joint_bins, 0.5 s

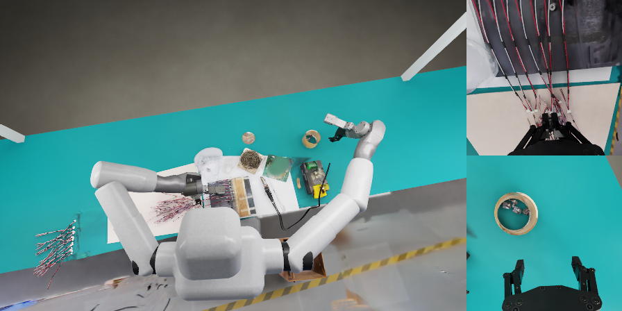R joints 83 53 -102 -25 29 -7 60, 566 -578 165, 43 10 -89, 81 -47 34, 71. L joints -108 28 134 -123 -99 54 12, 256 134 80, 0 5 -100, -99 -13 -1, 5. Camera 55 -49 1254, 34 0 -94, -3 -100 -1

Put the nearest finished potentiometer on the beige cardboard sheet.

128 128 128 128 128 128 128 253 116 160 149 120 178 131 94 0
